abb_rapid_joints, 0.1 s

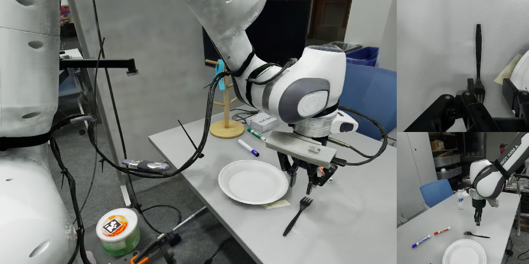R joints 6 19 -8 -126 4 145 -20, 558 -19 124, 0 1 -100, -26 97 1, 40. Camera 86 -318 582, 44 75 -49, 84 -54 -6
MoveAbsJ [5.7,18.9,-7.7,-125.7,4.2,144.7,-19.8], vmax, fine, tool0;
g_MoveTo 40.4;

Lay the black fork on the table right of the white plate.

Stop;
